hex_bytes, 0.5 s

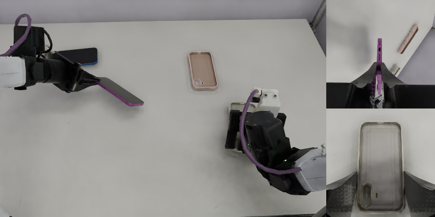R 226 673 409, 4 49 87, 100 2 -5, 75. L -180 625 540, 45 68 58, 42 -74 53, 8. Camera 707, 1 81 58, 100 -2 0

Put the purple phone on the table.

7BC8588477EA7F57FB4C580081C7ED7E280A806FFF
